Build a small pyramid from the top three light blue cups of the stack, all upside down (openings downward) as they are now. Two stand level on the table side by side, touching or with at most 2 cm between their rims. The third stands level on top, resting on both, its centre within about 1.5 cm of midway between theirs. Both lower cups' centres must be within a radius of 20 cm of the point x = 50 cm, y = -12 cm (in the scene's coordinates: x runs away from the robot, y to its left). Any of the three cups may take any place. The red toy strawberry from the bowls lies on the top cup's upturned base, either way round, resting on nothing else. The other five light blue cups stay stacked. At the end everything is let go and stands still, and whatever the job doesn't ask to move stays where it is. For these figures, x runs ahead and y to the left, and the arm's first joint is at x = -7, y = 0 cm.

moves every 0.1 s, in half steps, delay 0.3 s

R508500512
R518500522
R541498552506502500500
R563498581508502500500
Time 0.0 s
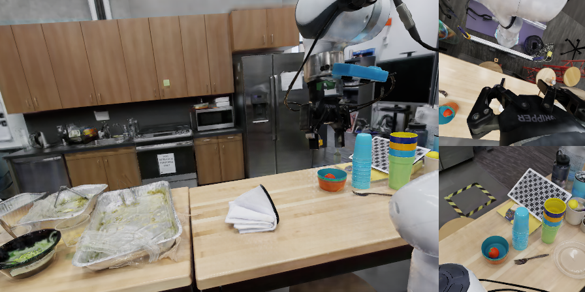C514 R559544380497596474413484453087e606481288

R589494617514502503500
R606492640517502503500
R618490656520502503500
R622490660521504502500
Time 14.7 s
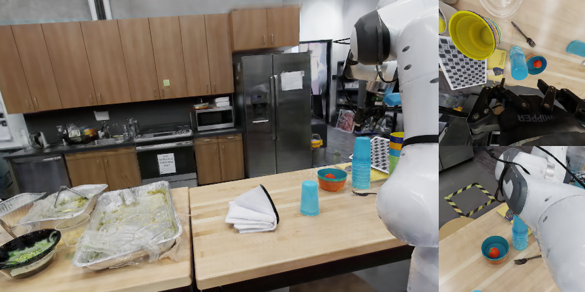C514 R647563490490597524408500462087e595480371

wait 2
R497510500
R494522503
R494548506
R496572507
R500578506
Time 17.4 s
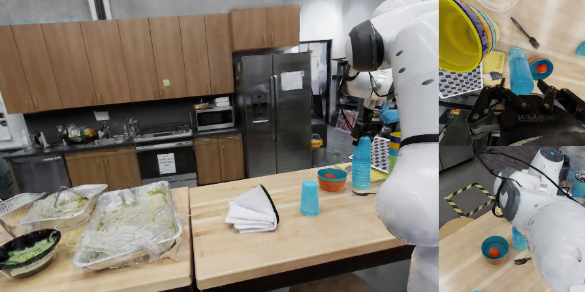C514 R646578491490597524408500462087e595483375

R501502501500500500460
R504500502500500500460
R503500503500500500460
R503500503500500500460
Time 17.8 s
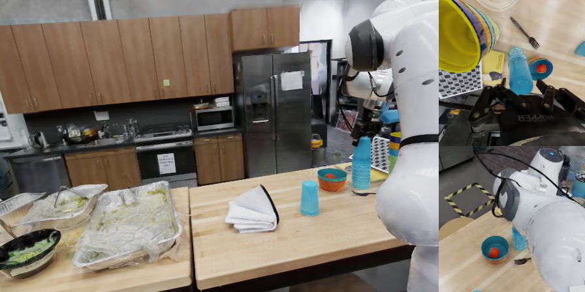C514 R646579491490597524408500462079e595483375

R501500501500500500460
R501488501500500500460
R503474503500500500460
R503454503
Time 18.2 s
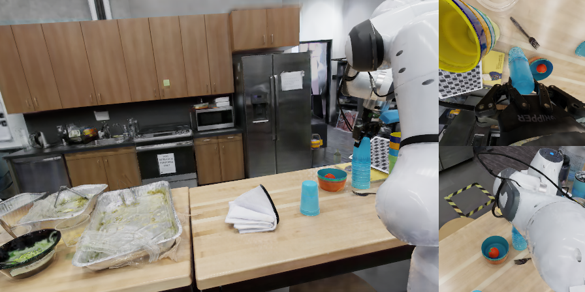C514 R646579491490597524408500462054e595483375

R503436500
R501406499
R503384494
R500362492494502500490
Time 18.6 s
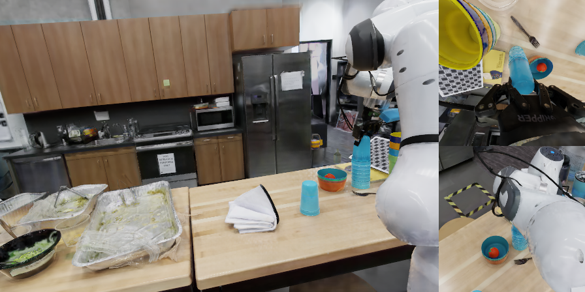C514 R646576492490596525408500462054e595483374

R497350491493504498490
R461370479493504498490
R427394467490506498490
R378434453490506498490
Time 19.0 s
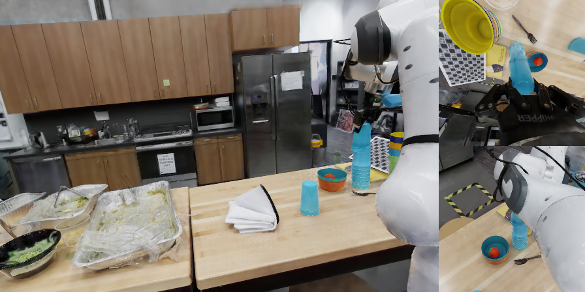C514 R645560492489596527408501460054e595480370

R346462443490506498490
R323488431493504498490
R318502425496504498490
R321512422
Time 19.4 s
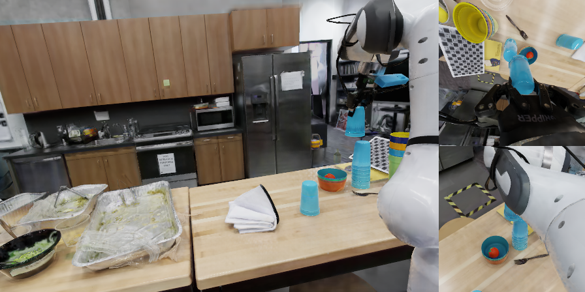C514 R634544490489596526408500460054e594476362

R327518419499506499490
R331532421500506500490
R336542424501508499490
R350566433500508497490
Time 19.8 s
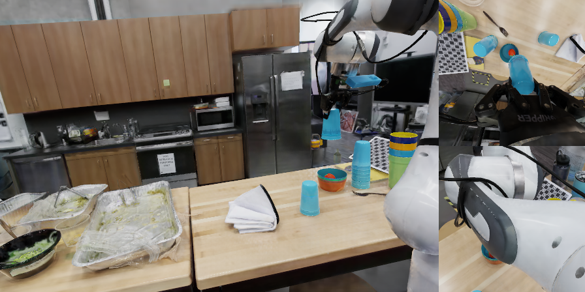C514 R605544483489597523409499459054e592471349

R363586437502508496490
R401602454502506496490
R434612466502506496490
R474592478500506497490
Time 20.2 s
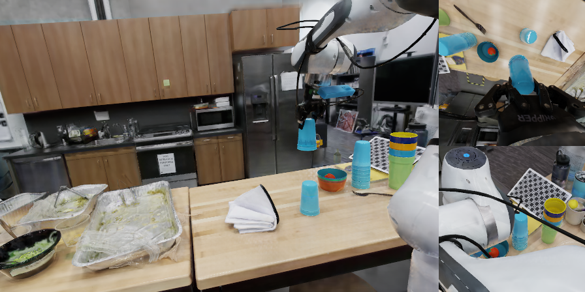C514 R577551473488597523409498459054e592469340

R497572491500508497490
R507540502500508497490
R506516506500508497490
R505504509500506497490
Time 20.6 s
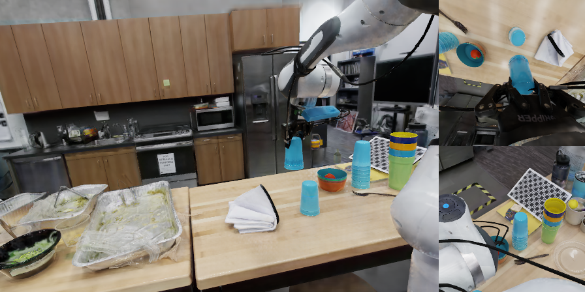C514 R565567467488597523409499459054e591469339

R504500510501506499490
R504500510501506499490
R505500509500506497490
R504502507
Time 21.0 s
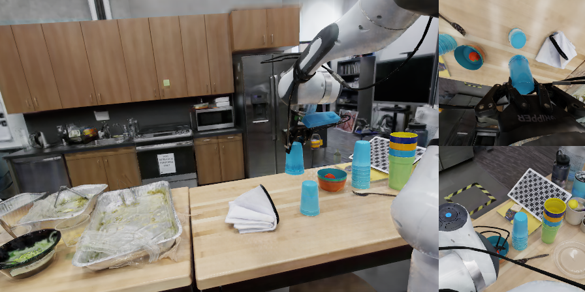C514 R565570466489597523409499460054e590469340

R506502506
R503500506
R503500506
R500498506
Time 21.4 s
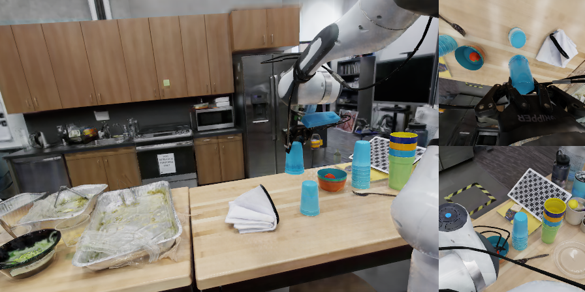C514 R566570467489597524408499461054e590469340

R500498506
hold
hold
hold
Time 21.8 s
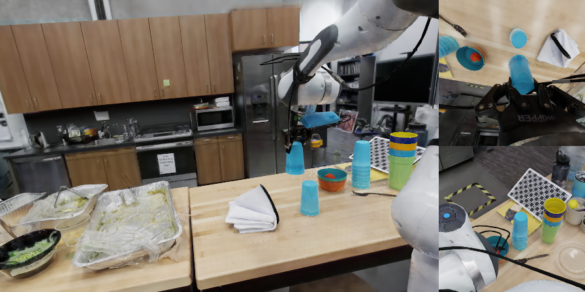C514 R566570467490597524407500462054e590469341

hold
hold
R501510504
R501520513
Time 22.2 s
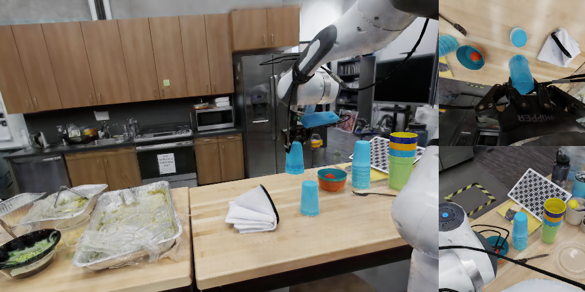C514 R566570468491597524407500462054e590469342

R501554513
R500584514
R500618508
R499642501
R499632496
R500614494
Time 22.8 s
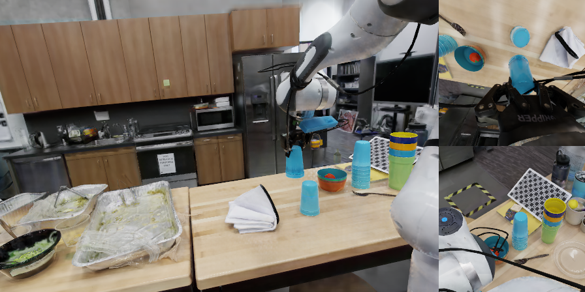C514 R566577469492597523407501463054e588470346

R499580496
R500554494
R500538494504498504490
R502530493504498504490
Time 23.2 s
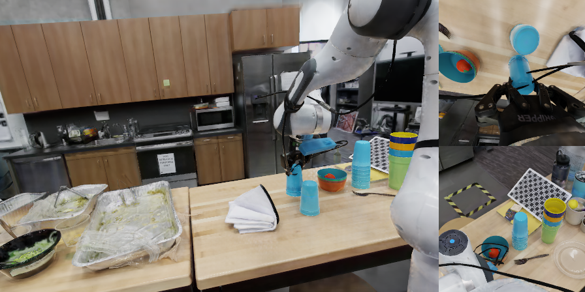C514 R566596469492597522407501463054e583473356

R504520493
R504512493
R504504493
R504500493
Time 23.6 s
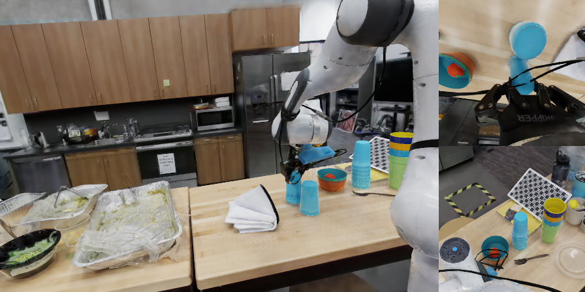C514 R565603470492597523407501463054e580475360

R504500493
R503500492
R503498492
R499496493
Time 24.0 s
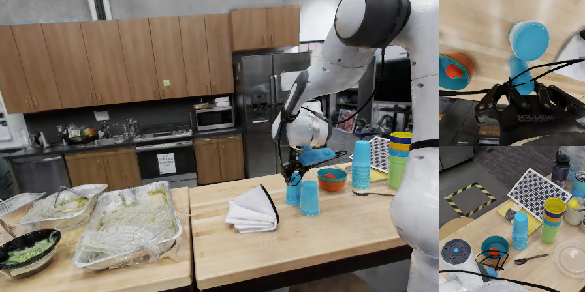C514 R566604470491597523407501463054e580475361

R499496493
R500496494
R500496497
R499496499
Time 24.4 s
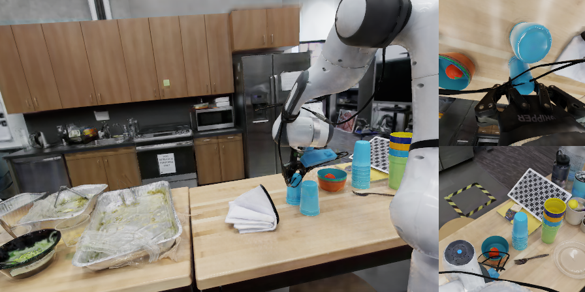C514 R566605469491597524407500462054e580475360

hold
hold
hold
hold
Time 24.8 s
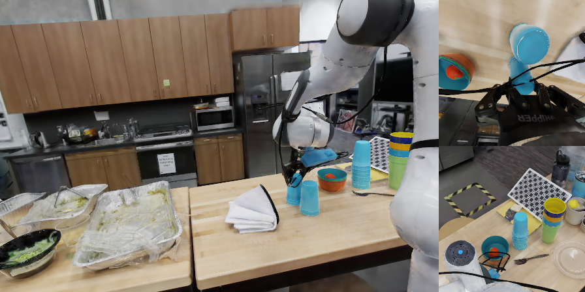C514 R566604469490597524407500462054e581475360

hold
R500500500499500501533
R500500500499500501534
R500500500499500499533
R500500500499498499525
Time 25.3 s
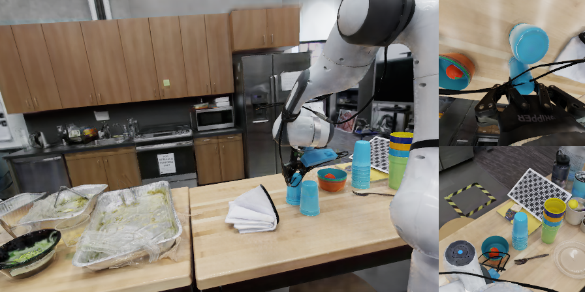C514 R566604469490597524407500462054e581475359

R500488500499498499516
R500474500499498499507
R501440501
R503408500
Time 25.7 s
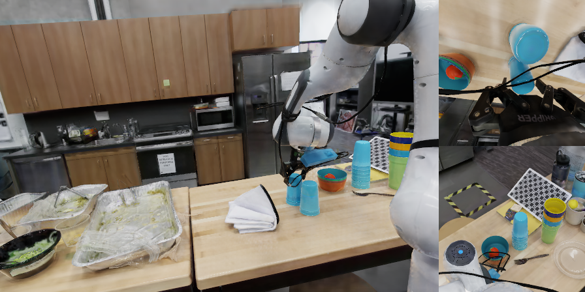C514 R566604469490597524407500462084e581475359

R524372508
R544346511
R586350520
R620364527499506499500
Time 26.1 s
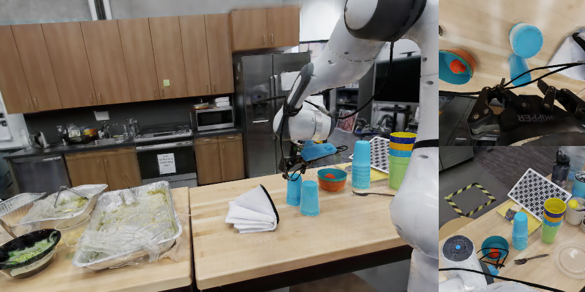C514 R565596469489596524408500460087e583473355

R651400536497506497500
R667430542
R674460549496500496500
R674476558496498496500
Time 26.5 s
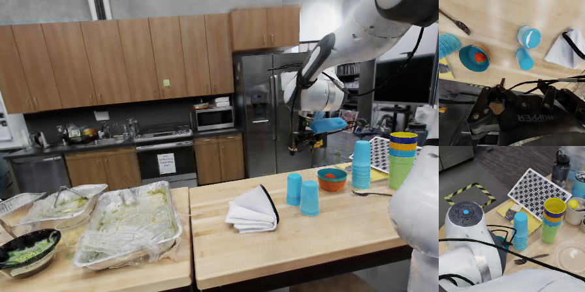C514 R577574472488596525408499462087e589470346

R672492565
R671502572494500497500
R671512575494500497500
R672518576496500496500
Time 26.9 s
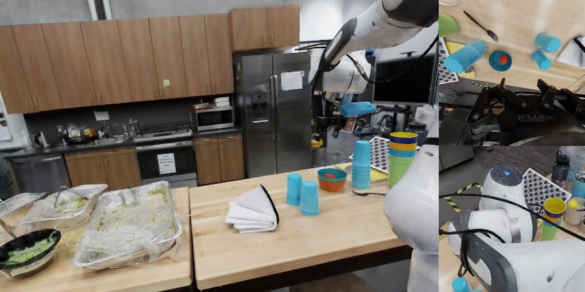C514 R603565476489596526407499462087e593470346

R655520573494498494500
R638522567494498494500
R601520556496498496500
R572516550496498496500
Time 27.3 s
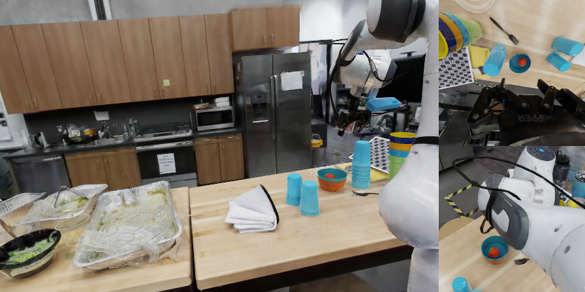C514 R629564483488596526407499463087e594474357

R540512536
R521508527
R509506521
R507504516
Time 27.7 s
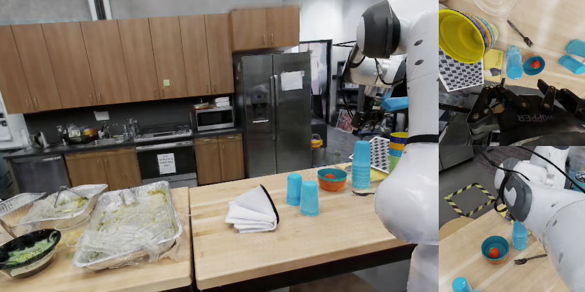C514 R644566488489596525407500462087e596478368

R507504513
R508506512
R507506507
R504504504
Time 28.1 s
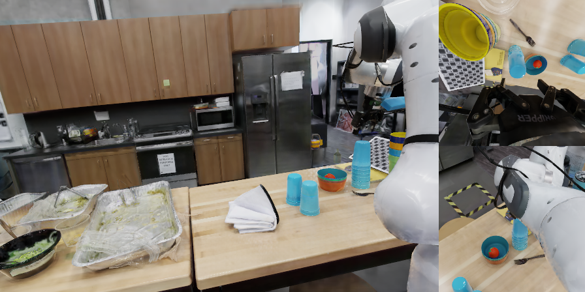C514 R645566490490596525408500462087e597480370

hold
hold
R497498497
R497498497
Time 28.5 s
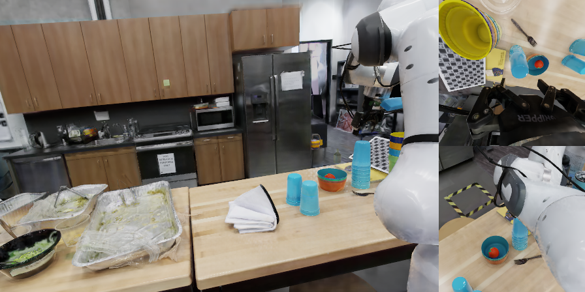C514 R646567492490597524408500462087e597481372

R497498497
R497500497
R497500497
R497500497
R499500496
R499500496
R497510494
R499522493
R497548491
R499570493
R501576499
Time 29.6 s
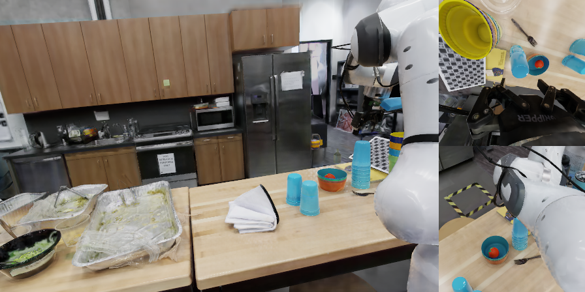C514 R646568492490597523408500462087e596481373

R504574504
R503562509
R503550511
R504532510
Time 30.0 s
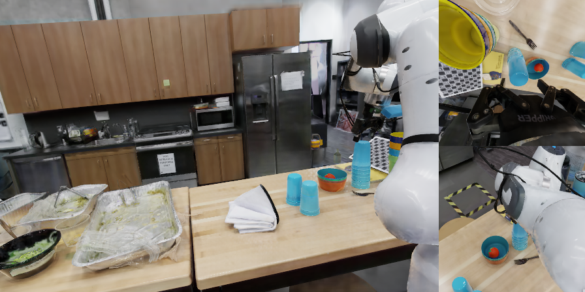C514 R646576489489597522408498462087e596482374

R504518510
R505510509
R505506509
R505506509
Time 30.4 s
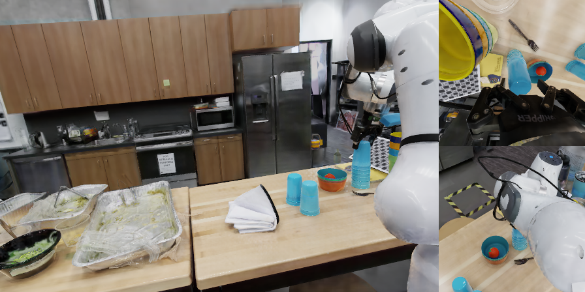C514 R645582489489597522408498462087e596483376

R505506509
R503506506
R503506503
hold
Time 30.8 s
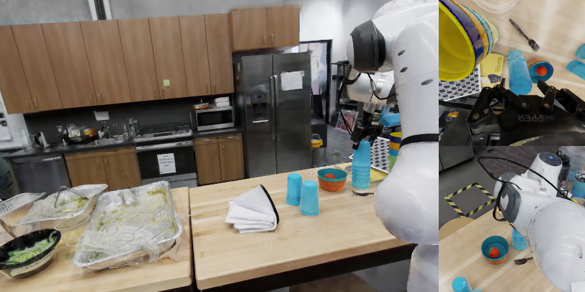C514 R646582490490597522408499462087e596484376

hold
hold
hold
R499498501499500501460
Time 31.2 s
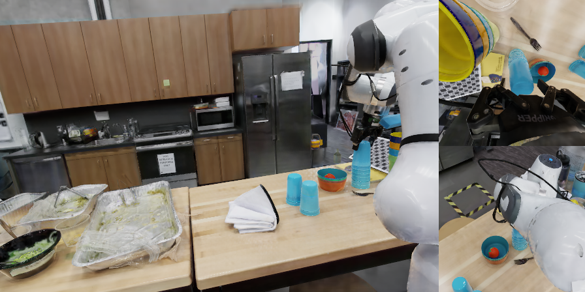C514 R646583490490597524408500462087e596484376

R499498501499500501460
R499498501499500501460
R499498501499500501460
R500498500499500501460
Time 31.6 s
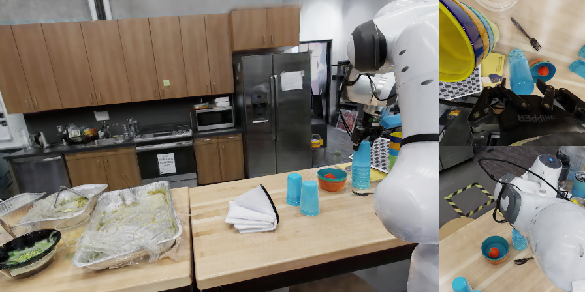C514 R646583490490597524408500462079e596484376

R500498500499500501460
R499484501499500501460
R499472501499500501460
R499454501
